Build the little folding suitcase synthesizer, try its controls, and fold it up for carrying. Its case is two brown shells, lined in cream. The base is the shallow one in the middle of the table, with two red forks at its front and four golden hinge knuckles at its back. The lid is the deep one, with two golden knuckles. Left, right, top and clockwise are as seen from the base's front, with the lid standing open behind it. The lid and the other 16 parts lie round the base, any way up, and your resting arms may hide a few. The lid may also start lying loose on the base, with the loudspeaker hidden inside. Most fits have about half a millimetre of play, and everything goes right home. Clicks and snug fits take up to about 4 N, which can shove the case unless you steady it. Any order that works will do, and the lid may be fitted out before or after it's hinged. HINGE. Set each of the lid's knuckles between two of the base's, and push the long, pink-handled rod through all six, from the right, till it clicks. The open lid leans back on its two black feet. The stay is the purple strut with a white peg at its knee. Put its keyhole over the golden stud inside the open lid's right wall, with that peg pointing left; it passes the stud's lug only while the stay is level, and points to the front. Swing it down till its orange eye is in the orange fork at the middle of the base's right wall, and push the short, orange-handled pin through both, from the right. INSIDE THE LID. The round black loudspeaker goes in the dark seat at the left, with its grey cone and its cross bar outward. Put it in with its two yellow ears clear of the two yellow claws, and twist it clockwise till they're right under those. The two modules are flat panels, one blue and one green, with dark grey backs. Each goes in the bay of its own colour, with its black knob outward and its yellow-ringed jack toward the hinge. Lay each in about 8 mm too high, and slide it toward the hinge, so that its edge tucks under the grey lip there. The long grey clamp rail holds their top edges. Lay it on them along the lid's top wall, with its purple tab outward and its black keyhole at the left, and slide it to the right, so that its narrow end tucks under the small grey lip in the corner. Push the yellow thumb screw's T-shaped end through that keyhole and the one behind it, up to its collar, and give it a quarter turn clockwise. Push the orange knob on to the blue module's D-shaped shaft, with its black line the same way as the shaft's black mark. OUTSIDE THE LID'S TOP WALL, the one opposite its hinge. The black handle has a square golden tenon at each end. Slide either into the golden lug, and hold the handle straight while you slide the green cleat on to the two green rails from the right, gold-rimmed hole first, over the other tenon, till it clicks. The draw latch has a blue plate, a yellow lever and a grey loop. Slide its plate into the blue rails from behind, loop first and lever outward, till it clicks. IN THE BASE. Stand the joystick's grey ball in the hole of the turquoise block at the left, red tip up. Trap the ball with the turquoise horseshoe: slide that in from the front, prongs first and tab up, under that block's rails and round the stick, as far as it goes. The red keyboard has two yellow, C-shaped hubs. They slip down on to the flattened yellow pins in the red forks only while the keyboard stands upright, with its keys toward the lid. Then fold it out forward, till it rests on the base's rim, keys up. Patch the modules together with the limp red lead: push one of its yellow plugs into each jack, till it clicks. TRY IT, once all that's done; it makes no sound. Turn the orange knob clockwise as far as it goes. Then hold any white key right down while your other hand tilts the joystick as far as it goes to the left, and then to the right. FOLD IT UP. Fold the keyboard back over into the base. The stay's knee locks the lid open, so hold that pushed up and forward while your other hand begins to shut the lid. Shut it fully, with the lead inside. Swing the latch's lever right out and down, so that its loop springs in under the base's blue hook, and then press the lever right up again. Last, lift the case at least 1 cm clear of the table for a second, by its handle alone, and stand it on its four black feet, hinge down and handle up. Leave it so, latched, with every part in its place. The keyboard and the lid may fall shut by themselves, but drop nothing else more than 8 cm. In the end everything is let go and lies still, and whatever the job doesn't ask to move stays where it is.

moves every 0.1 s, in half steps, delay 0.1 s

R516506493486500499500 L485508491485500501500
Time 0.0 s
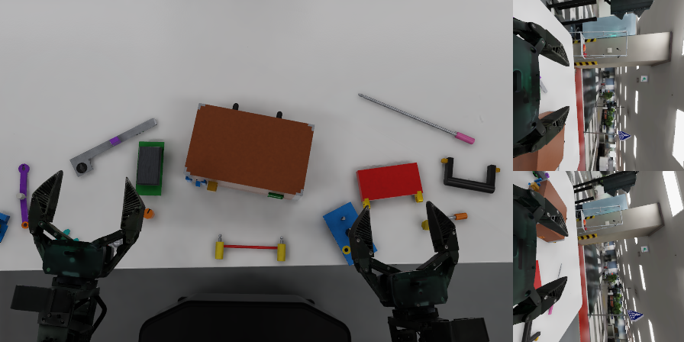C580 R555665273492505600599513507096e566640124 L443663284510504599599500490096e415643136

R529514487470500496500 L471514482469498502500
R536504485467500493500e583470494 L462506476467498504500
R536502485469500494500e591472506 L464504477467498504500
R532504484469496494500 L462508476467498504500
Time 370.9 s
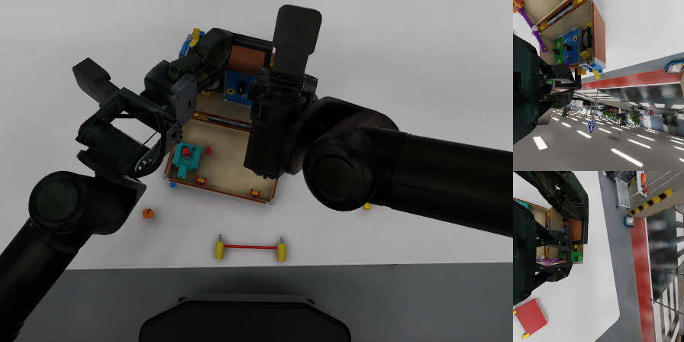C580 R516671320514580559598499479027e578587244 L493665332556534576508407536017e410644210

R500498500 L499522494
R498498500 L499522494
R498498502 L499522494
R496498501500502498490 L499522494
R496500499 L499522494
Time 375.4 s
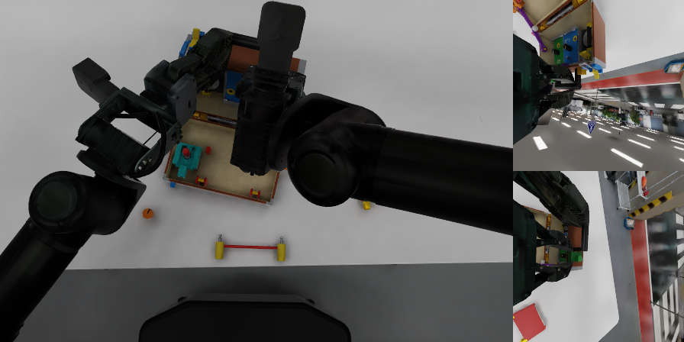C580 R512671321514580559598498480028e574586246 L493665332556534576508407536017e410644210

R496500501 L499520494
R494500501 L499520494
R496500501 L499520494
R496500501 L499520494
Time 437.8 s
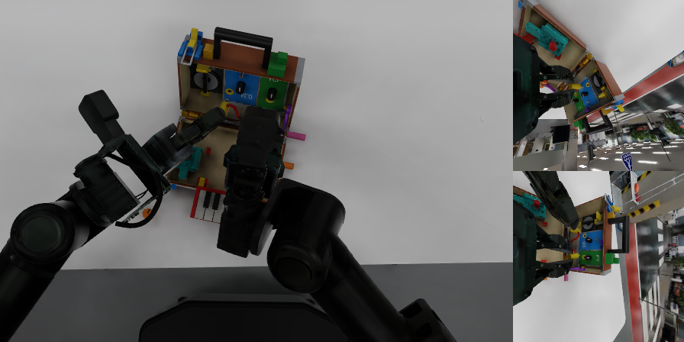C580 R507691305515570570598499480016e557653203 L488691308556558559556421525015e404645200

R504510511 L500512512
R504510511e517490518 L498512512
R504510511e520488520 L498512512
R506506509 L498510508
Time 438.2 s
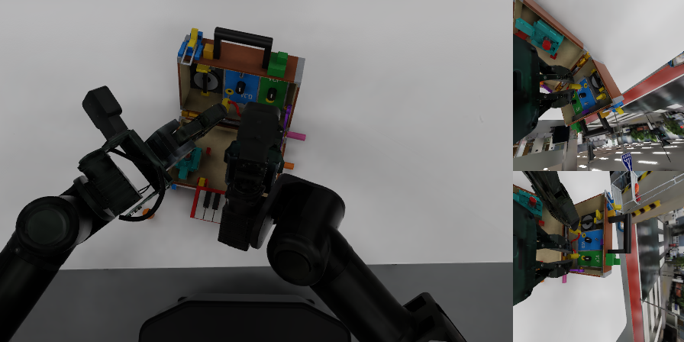C580 R507693307515570570598500480015e558652205 L488693311556558559556421525015e405645202

R503504505 L499506504
hold
L498504502
L496502501
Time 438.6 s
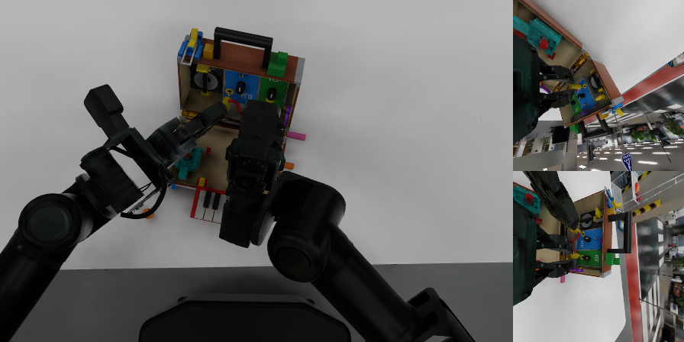C580 R508694308515570570598499480015e560651206 L488694311556558559556421525015e406646202

L496502499
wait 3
R501500504
R500502508502502500490
R501502506
Re507496505
R496498499e507496505
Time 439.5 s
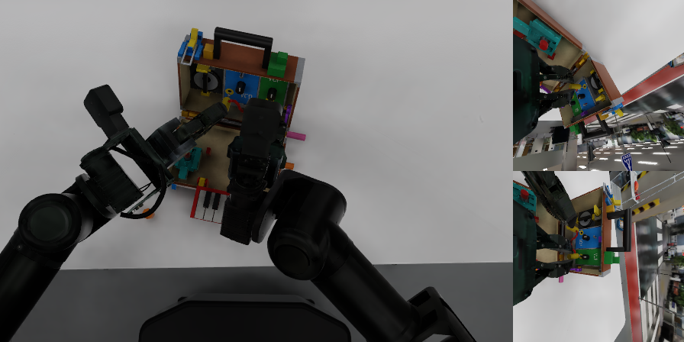C580 R508695309516569571598499479015e560651207 L488694311556558559556421525015e406646202

hold
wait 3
R500502502
R501502504
R501502504
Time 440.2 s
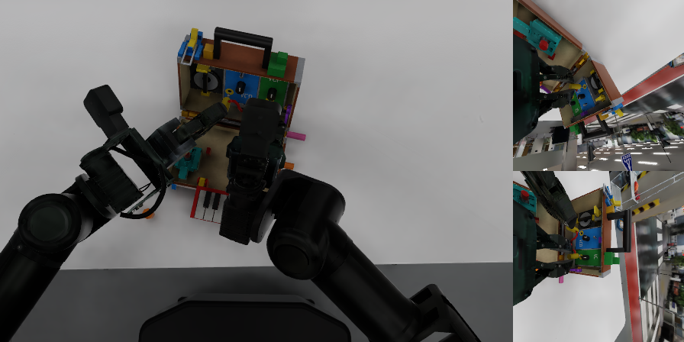C580 R508695309516569571598499479015e560650208 L488694311556558559556421525015e406646202

R499500506
R499502506e515490515
R501502504e517488518
R505500505
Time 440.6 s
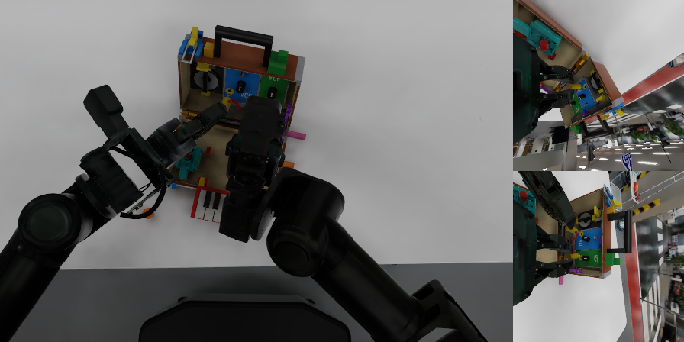C580 R508695310515569570598500479015e561650209 L488694311556558559556421525015e406646202

R500500500
hold
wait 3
R502496500498500502490
R504492499494498501490
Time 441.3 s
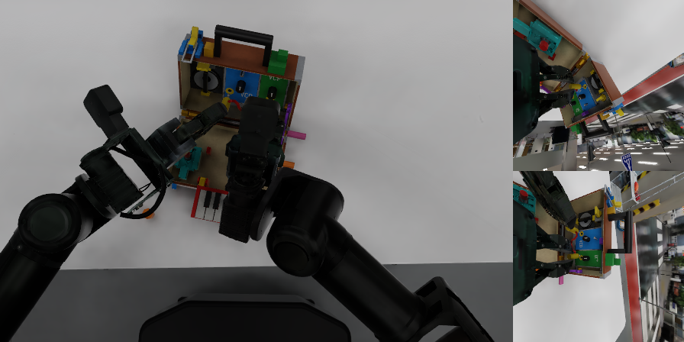C580 R508695310515569570598499479015e562649210 L488694311556558559556421525015e406645202

R504492503
R501492504
hold
hold
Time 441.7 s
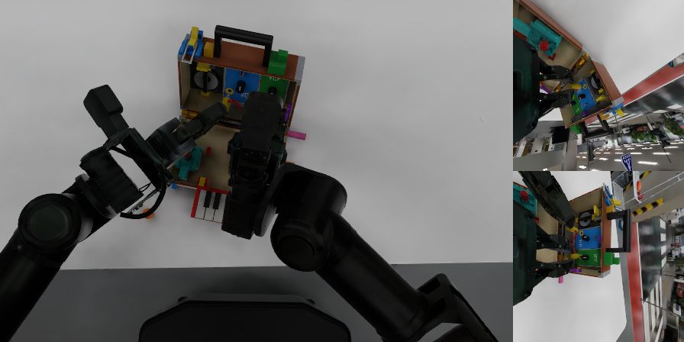C580 R508694310515571569598499480015e562648211 L488694311556558559556421525015e406645202

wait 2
R498498502
R498500502
R499502504
R499502504e510492510
R499502504e512490513
R503502505
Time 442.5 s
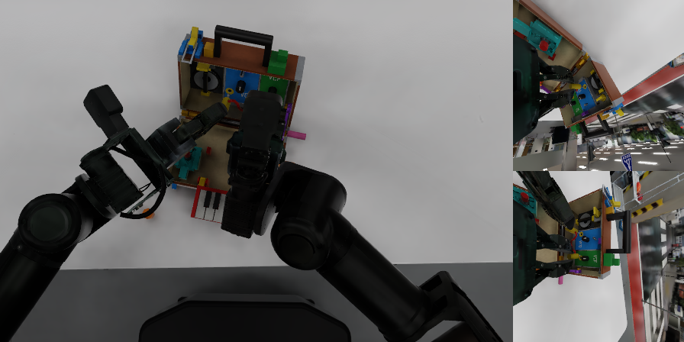C580 R508694310514571569598500480015e563648212 L488694311556558559556421525015e406645202

R503502505
R500500500
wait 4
R502498498
R505496497
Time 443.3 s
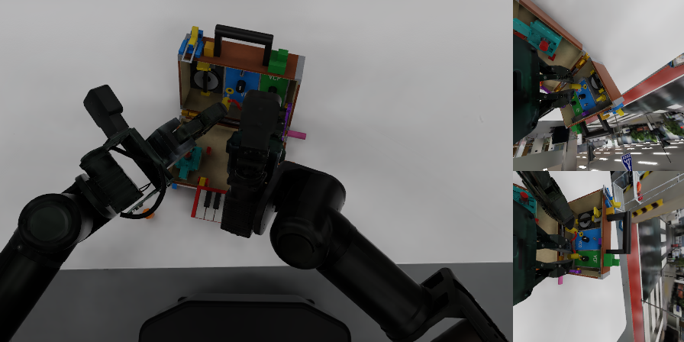C580 R508694310515571569598499480015e564647213 L488694311556558559556421525015e406645202

R502496498
R502500498
hold
hold
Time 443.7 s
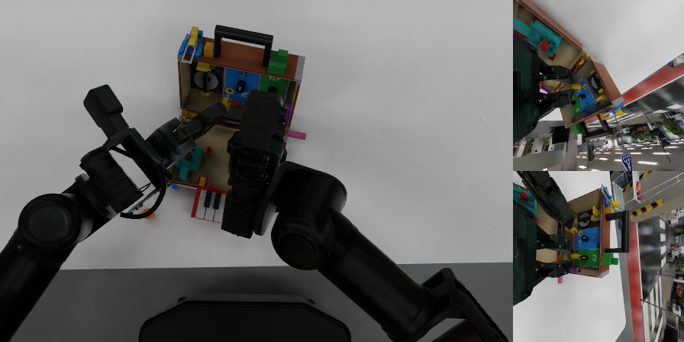C580 R508694310515571569598499480015e564647213 L488694311556558559556421525015e406645202

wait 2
R500502500
R498504498
R500504500
R501504504
R501502504
R503502505e510492510
R501502506e512490513
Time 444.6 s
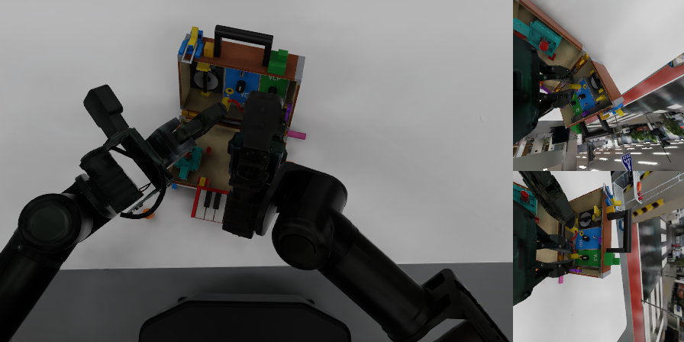C580 R508695310514571569598500480015e564647213 L488694311556558559556421525015e406645202

R505500507
R500500500
hold
hold
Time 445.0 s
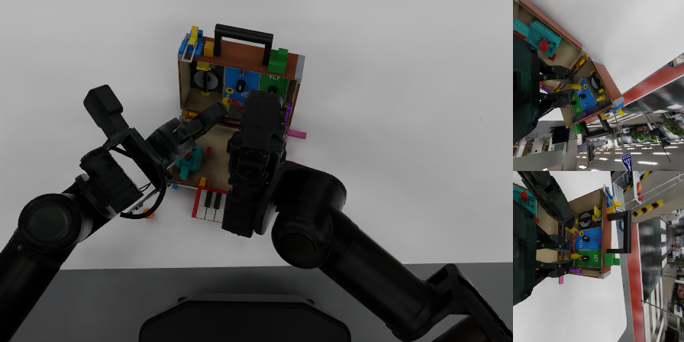C580 R508695310514571569598499480015e565646214 L488694311556558559556421525015e406645202

hold
hold
R502498500
R502498498
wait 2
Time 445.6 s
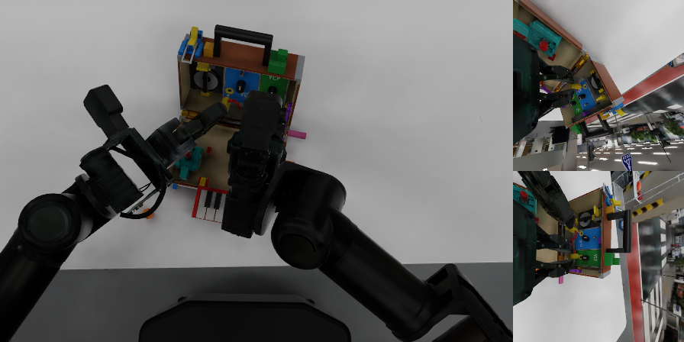C580 R508695310515571569598499480015e565646214 L488694311556558559556421525015e406645202

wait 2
R502500498
R505502497
R502502498
R500502502
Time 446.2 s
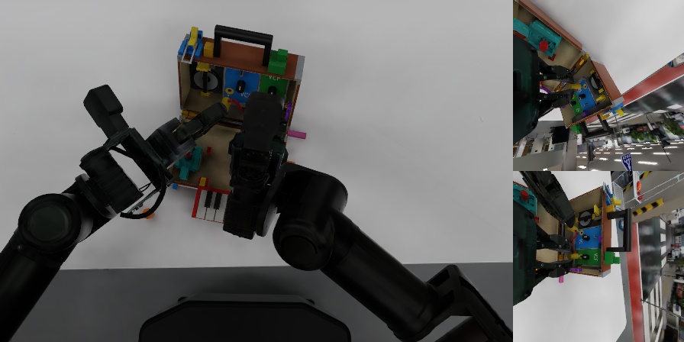C580 R509695310515571569598499480015e566646214 L488694311556558559556421525015e406645202

R499502504
R501502504e509494508
R499502504e511492508
R503502505
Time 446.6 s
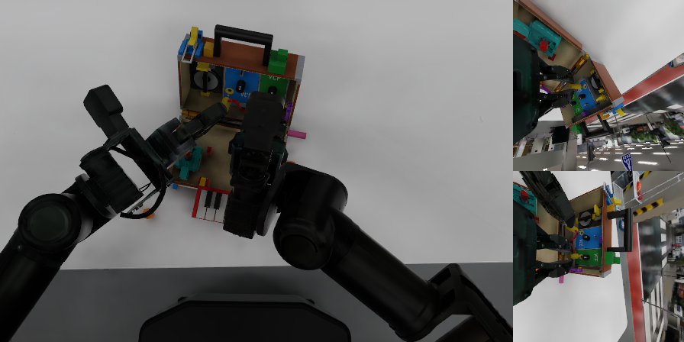C580 R509695310514571569598499480015e566646214 L488694311556558559556421525015e406645202

R500500500
hold
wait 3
R500498498500502498490
R503494496500504498490
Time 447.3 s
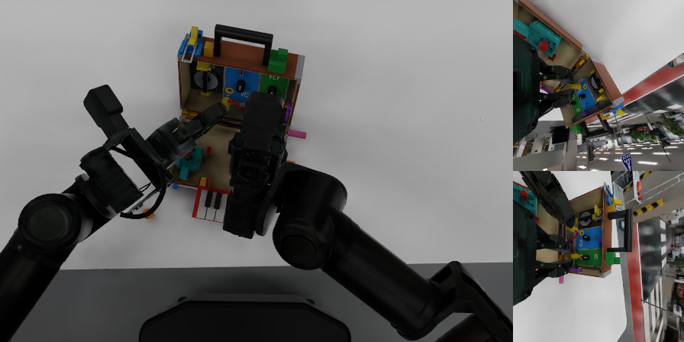C580 R509695310516571569598498479015e567645215 L488694311556558559556421525015e406645202

R498494498
R496496499
R496498499
R496498499
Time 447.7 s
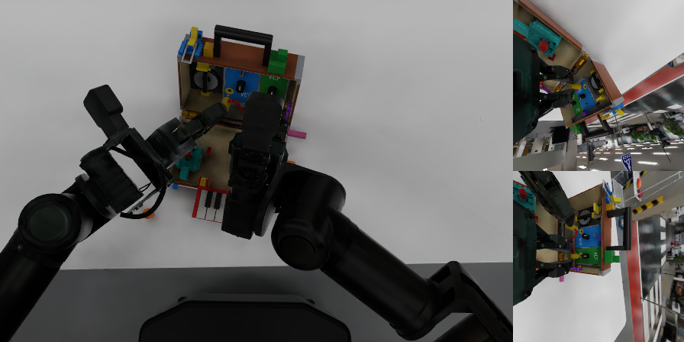C580 R509694310517571569598498478015e566645215 L488694311556558559556421525015e406645202

R496498499
R496498499
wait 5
R498500500
R496500501
R498502502
R501502504
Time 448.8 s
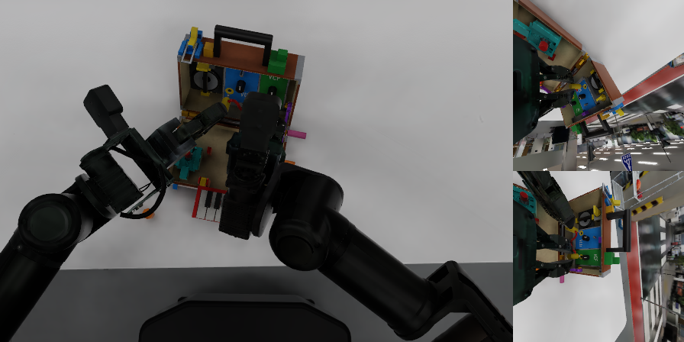C580 R508694310516571569598499479015e566645215 L488694311556558559556421525015e406645202

R503502505
R501502504
R501504504
R501504504e506492509
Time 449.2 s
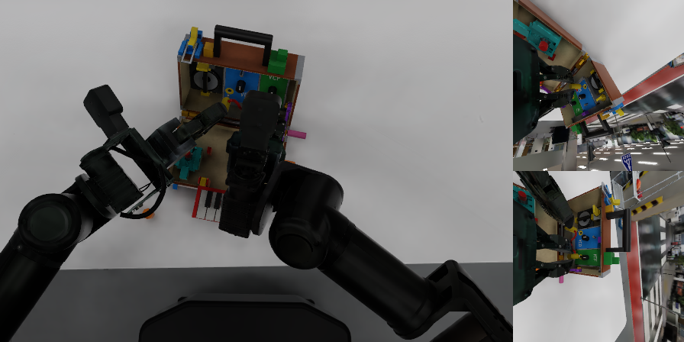C580 R508694310516571569598499478015e566645216 L488694311556558559556421525015e406645202

R503502505e508490512
R500500500
hold
hold
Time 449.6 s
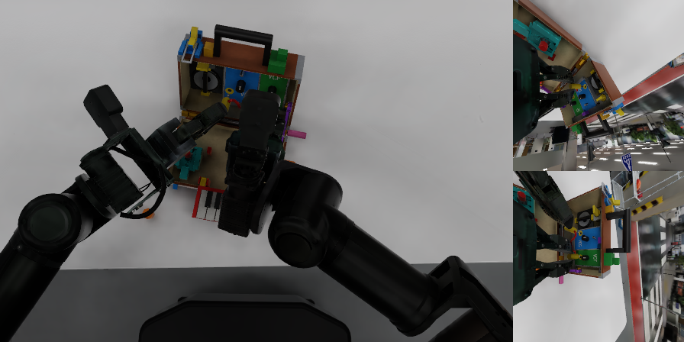C580 R508694311516571569598499478015e566644217 L488694311556558559556421525015e406645202

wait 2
R500500498
R501498494502500498490
R501498494
R501504494
hold
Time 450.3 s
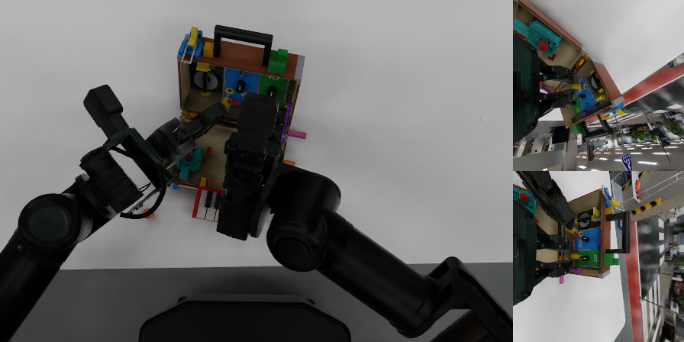C580 R508694310517570570598498478015e566644216 L488694311556558559556421525015e406645202

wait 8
R502502498
R502502500
R501504504
R501502506
R501502506
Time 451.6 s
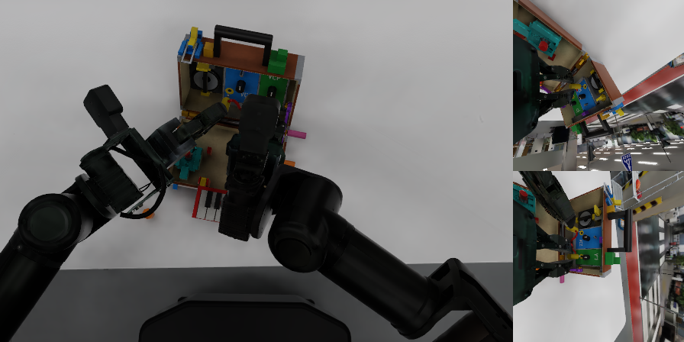C580 R509695310517570569598498478015e567644216 L488694311556558559556421525015e406645202

R499500506
R499502506
R500500500
hold
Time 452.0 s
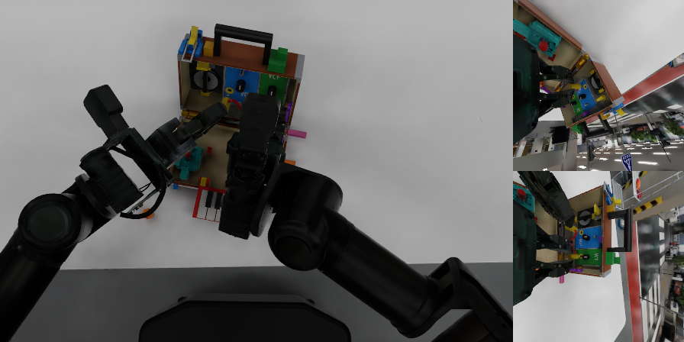C580 R509695310517570569598498478015e567644216 L488694311556558559556421525015e406645202

hold
hold
hold
hold
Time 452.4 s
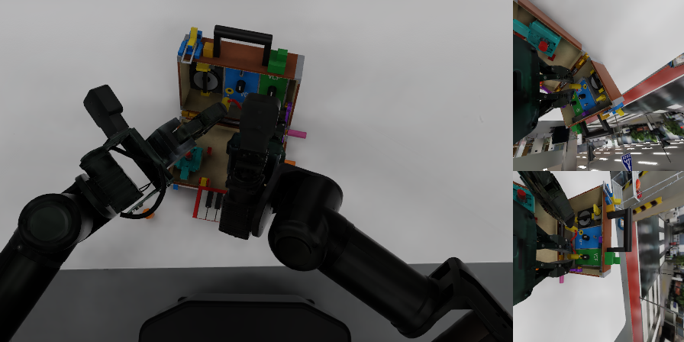C580 R508695310517570569598498478014e567644216 L488694311556558559556421525015e406645202

R501502504
R501502504
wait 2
R501504506
R501504504
R502502502
R502502500
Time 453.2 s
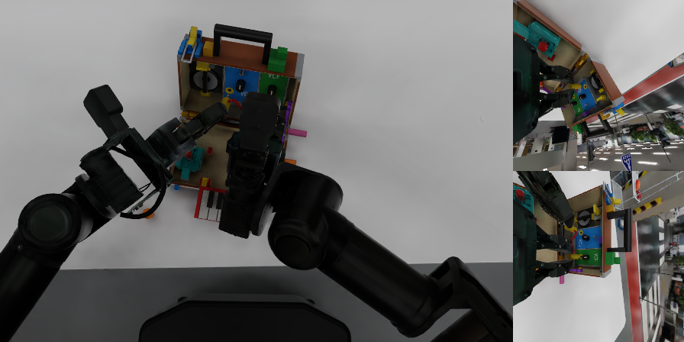C580 R508695311517570570598498479014e567644216 L488694311556558559556421525015e406645202

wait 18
R500500500
hold
hold
hold
hold
hold
hold
hold
hold
R502500498
R500502498
hold
R498500500
hold
R500500502
hold
R500498502
R502498502e508492510
R502500500e511492508
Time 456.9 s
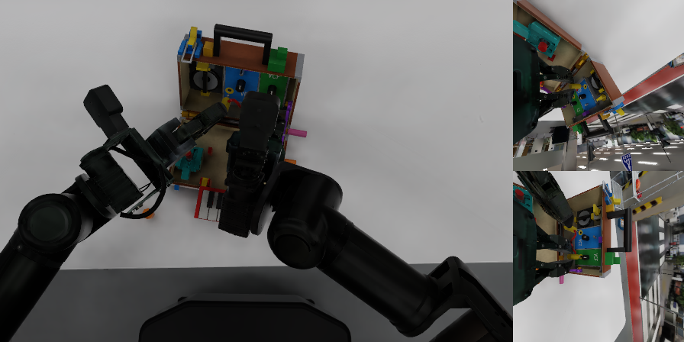C580 R508695311517570569598498478014e566644217 L488694311556558559556421525015e406646202

R504500501
R502502500
R502504500
R500504500
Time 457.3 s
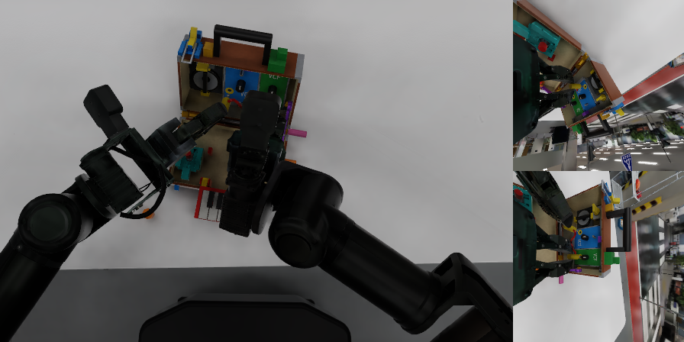C580 R509695311517570569598498478014e567643218 L488694311556558559556421525015e406646202

R500506500
R498504502
R498502502
hold
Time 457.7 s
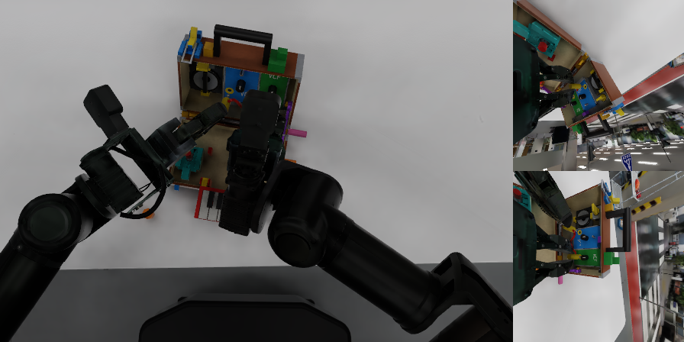C580 R508695312517570570598498478014e567643218 L488694311556558559556421525015e406646202

R498500502
R501502504
R503502507e506490509
R503504507e508490510
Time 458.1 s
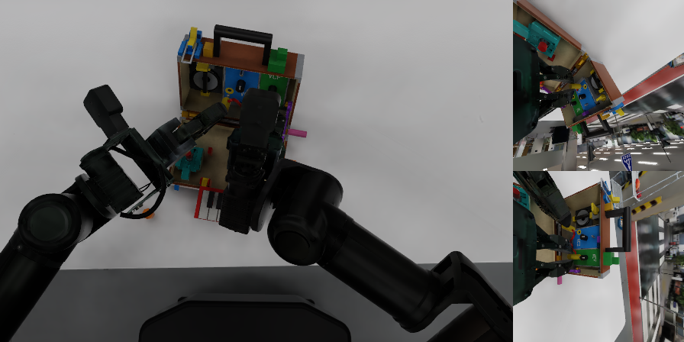C580 R509695312517570569598498478014e567643218 L488694311556558559556421525015e406646202

R505504507
R503504505
R500504502
hold
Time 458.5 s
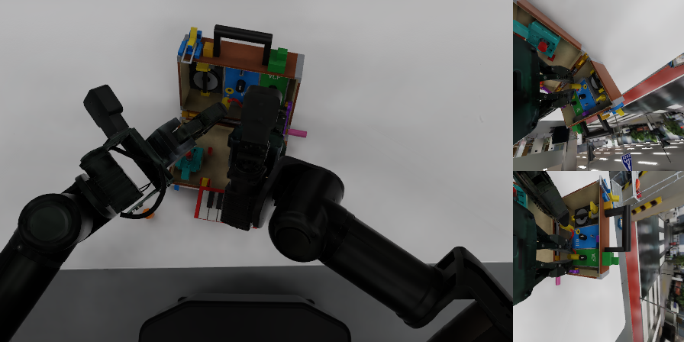C580 R509696314516570570598498478014e567642219 L488694311556558559556421525015e406646202

R500504500
R502504502
R501506504
R500500500
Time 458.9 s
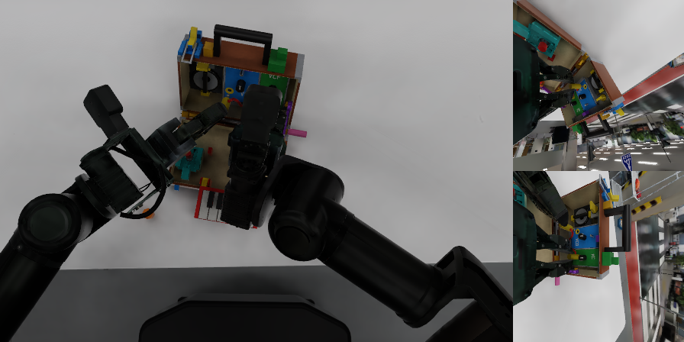C580 R509696314517570570598498478014e567641220 L488694311556558559556421525015e406646202

R500500500
R500498500
R500498500
R500500498
